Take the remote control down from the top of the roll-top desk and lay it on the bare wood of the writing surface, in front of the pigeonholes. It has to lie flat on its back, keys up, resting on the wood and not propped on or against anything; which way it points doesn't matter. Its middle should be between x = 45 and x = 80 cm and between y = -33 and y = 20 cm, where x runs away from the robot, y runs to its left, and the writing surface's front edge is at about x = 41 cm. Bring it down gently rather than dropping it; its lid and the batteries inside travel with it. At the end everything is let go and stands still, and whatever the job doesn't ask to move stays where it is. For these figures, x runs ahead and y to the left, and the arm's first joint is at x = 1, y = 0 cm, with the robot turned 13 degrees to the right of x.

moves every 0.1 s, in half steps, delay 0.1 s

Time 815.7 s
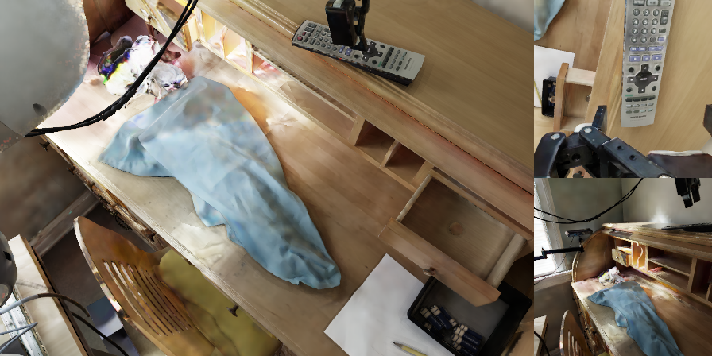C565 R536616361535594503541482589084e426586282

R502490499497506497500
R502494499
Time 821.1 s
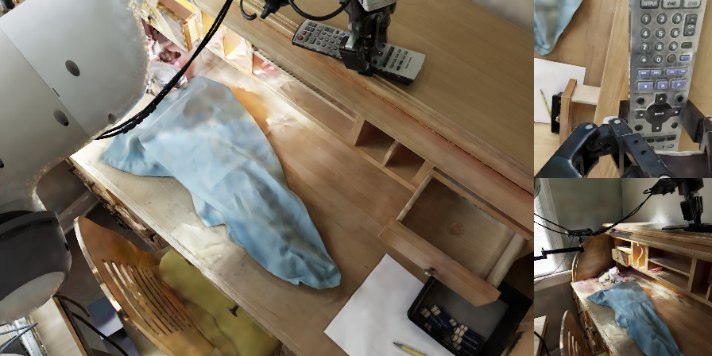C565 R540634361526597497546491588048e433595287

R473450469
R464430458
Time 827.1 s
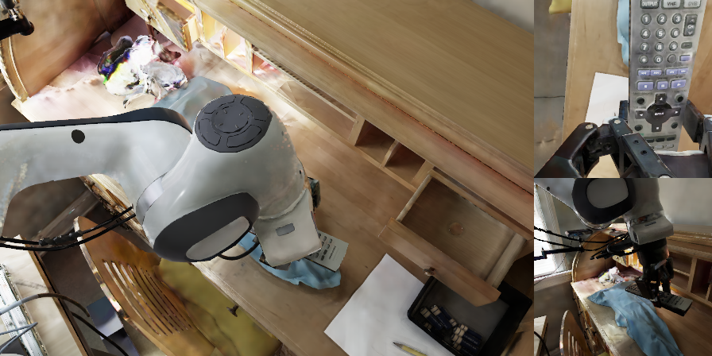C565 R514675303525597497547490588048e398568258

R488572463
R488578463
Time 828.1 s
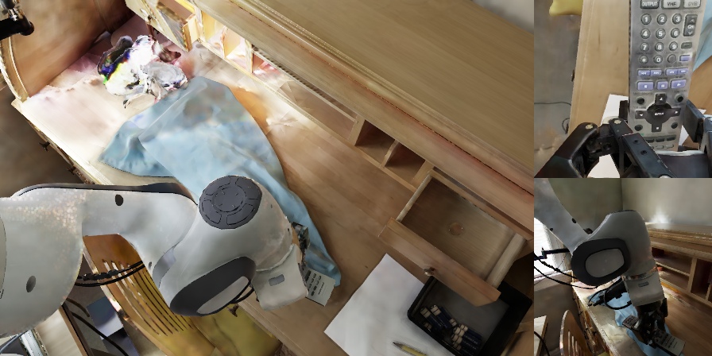C565 R513704295526597497545490589048e411572261

R489582480
R489590480
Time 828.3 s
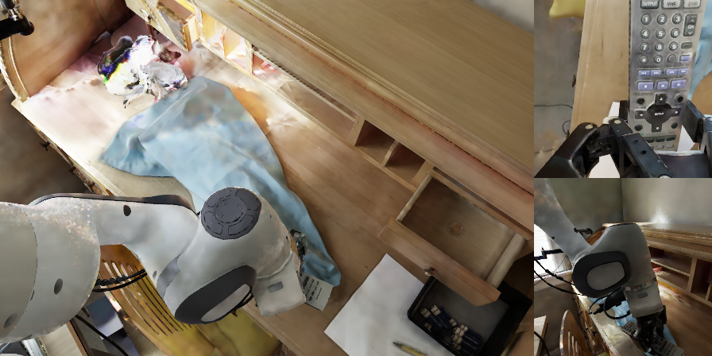C565 R513710295526597497545491589048e415574262

R487574482
R485580485
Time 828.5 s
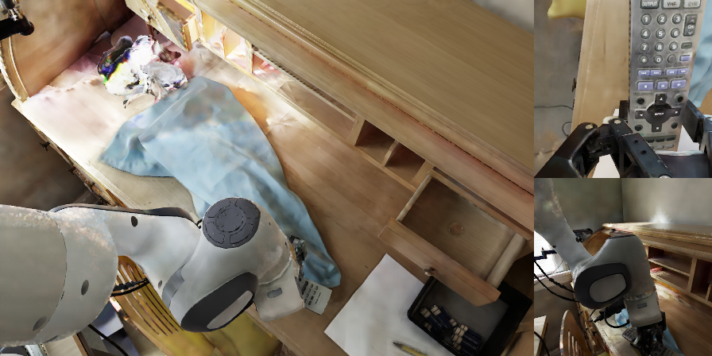C565 R513716293526597497546490589048e419576263

R487578488
R490572493
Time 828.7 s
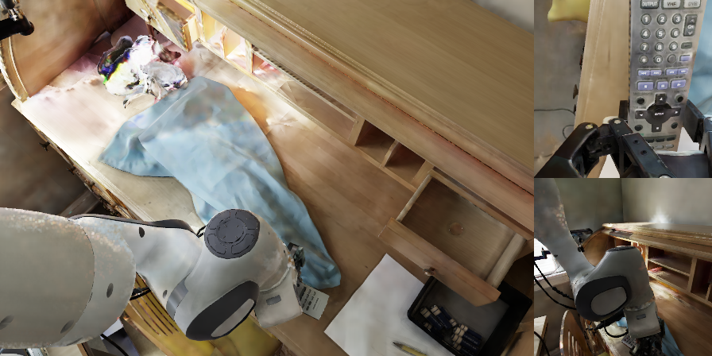C565 R512722292526597497546490588048e423578264

R493568494
R497558495
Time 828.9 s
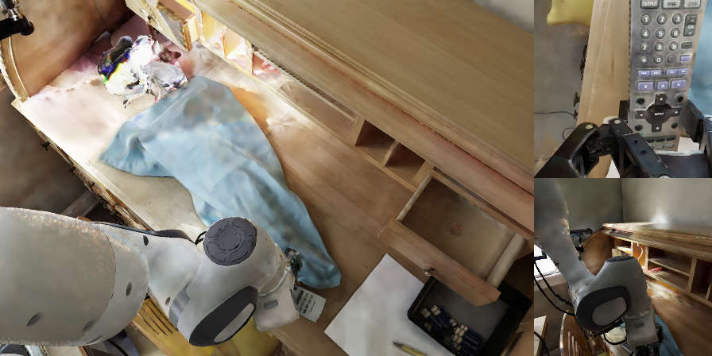C565 R511727292525597498546490588048e426580266

R501548496
R501538496
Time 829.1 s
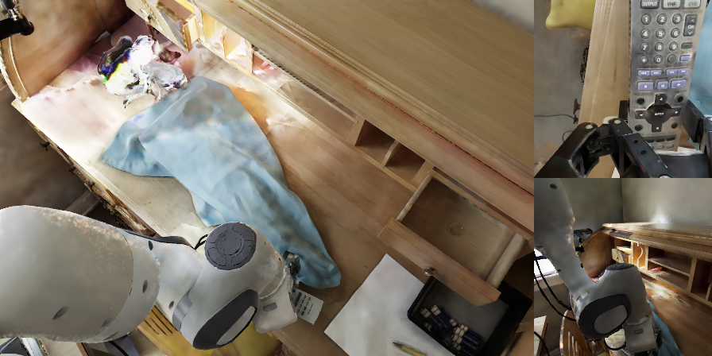C565 R511732292525597498546490588048e429583267

R501530496
R499524496
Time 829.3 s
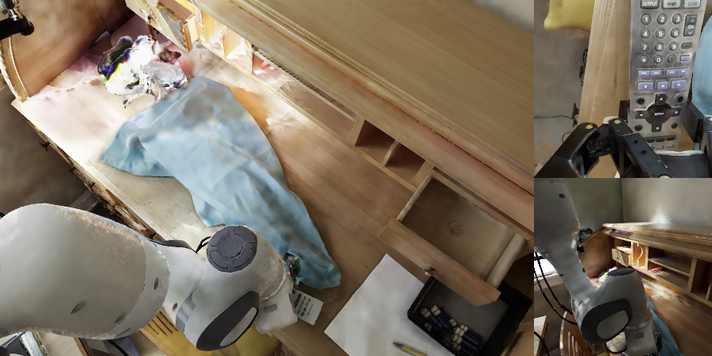C565 R511735292525597498546490588048e431585269

R499516496
R499514496
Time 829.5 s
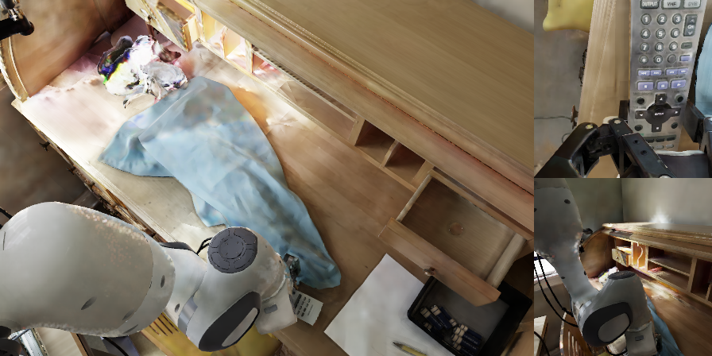C565 R511737292525597498546490588048e432586270

R499516496
R499512496
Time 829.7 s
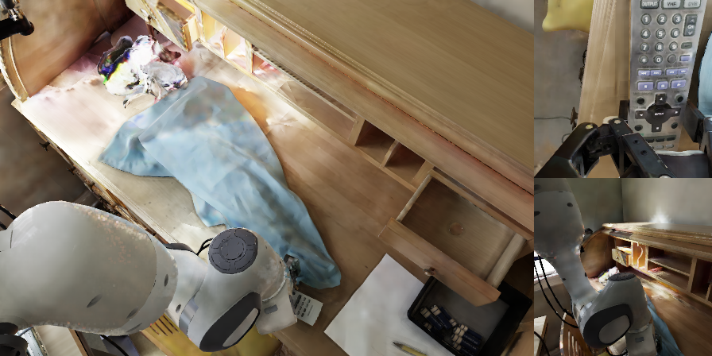C565 R511738292525597498546490588048e433587270

R497512495
R497512495
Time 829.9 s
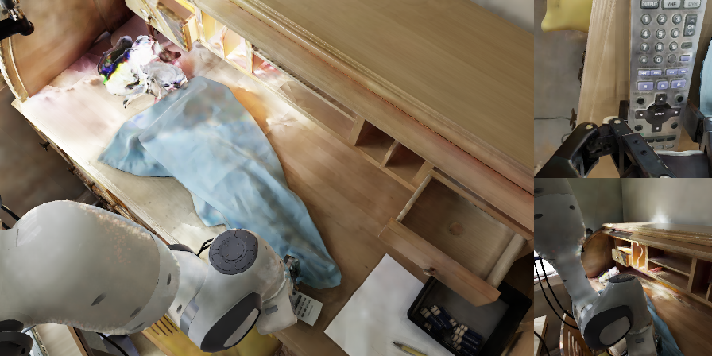C565 R511739292525597498546490588048e434587271

R495512494
R497510495
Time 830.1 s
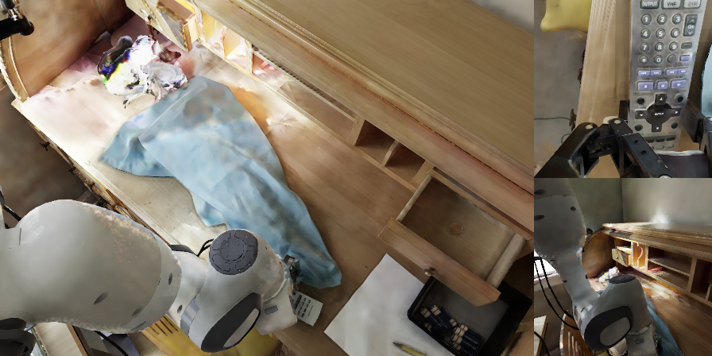C565 R511739292525597498546490588048e434588271

R497506495
R497502495
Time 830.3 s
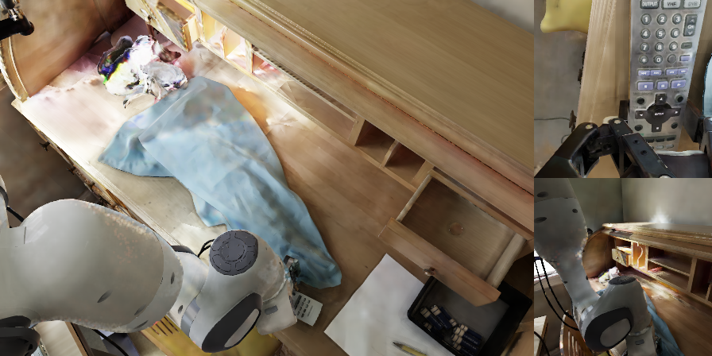C565 R511740292525597498546490588048e434588272

R495502494
R495502494
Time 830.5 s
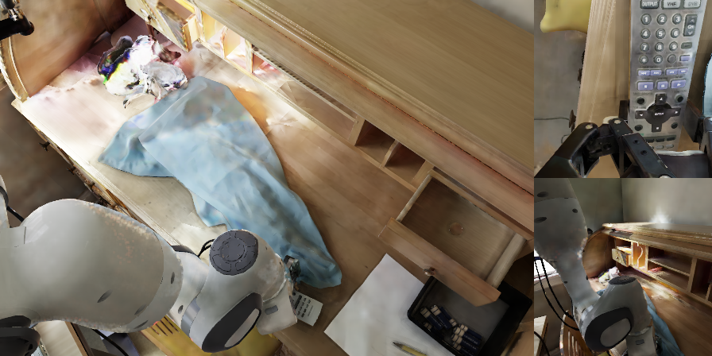C565 R511740292525597498546490588048e434588272

R495502494
R495502494
